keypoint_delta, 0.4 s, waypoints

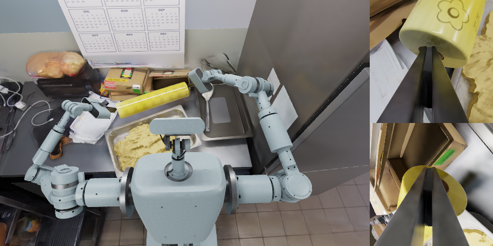R 36 1097 969, -48 77 42, 59 64 -49, 0. L -426 1096 766, 44 77 45, 71 0 -70, 0. Camera 1271, 1 85 53, 100 -1 0

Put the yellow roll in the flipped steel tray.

R498495498502500501502500500 L502498501498503498499503498
